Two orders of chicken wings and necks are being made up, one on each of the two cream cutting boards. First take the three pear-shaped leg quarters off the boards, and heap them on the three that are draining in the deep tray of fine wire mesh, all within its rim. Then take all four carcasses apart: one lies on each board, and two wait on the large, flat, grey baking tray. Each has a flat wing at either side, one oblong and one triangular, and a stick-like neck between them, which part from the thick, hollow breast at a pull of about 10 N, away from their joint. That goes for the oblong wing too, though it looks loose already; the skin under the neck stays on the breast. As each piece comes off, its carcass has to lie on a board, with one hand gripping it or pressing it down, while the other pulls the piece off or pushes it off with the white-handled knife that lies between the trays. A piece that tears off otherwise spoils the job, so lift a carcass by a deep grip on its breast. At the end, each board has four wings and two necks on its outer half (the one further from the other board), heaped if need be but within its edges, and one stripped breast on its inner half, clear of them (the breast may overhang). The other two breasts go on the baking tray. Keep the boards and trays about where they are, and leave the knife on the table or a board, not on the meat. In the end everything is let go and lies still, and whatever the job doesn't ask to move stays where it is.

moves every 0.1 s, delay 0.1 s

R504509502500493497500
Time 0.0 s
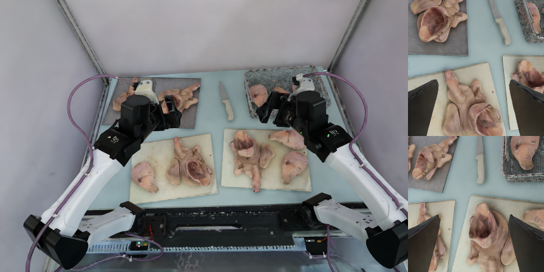C558 R542670380469540586591540515084 L457664376523543588596477486084

R507518505501485493500
R510526507501479490500
R507526508503473489500
R502522508505469490500
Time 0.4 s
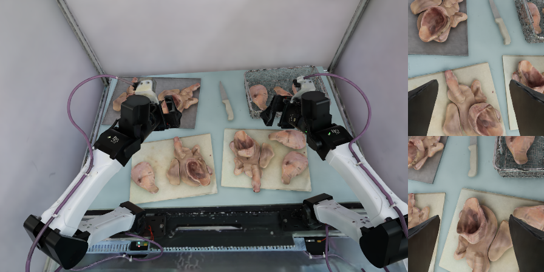C558 R547679381463547580591534522084 L457664376523543588596477486084

R500519507507467490500
R500518507508466490500
R500519507508466490500
R502520507508466491500
